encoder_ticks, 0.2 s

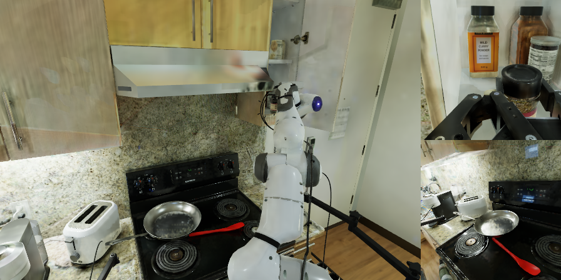R joints -38 41 -6 -40 75 141 109, 747 -512 734, 99 -8 -7, -8 -100 1, 45. Camera -326 309 903, 89 -34 -31, -36 -93 0
1620,2510,1983,1594,2903,3654,3286,45

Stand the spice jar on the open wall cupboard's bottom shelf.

1621,2525,1993,1612,2920,3679,3275,5
